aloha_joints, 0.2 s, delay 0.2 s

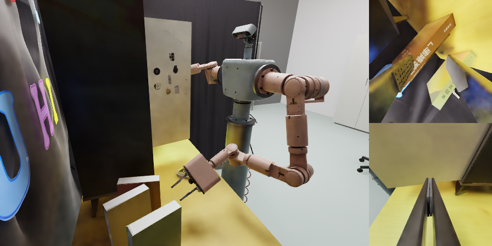R joints -20 44 -15 -45 -6 -82 59, 431 -366 246, 0 94 -34, 100 0 0, 0. L joints -92 -72 160 -103 58 79 47, 521 303 169, 90 15 -41, -40 66 -64, 56. Camera 718 923 724, -32 -88 -34, -94 34 0
[-1.603, -1.254, 2.786, -1.799, 1.012, 1.386, 0.824, 0.68, -0.356, 0.766, -0.269, -0.780, -0.113, -1.438, 1.038, 0.00]

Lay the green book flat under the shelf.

[-1.583, -1.010, 2.729, -1.880, 0.946, 1.381, 1.256, 0.80, -0.356, 0.766, -0.269, -0.780, -0.113, -1.438, 1.038, 0.00]
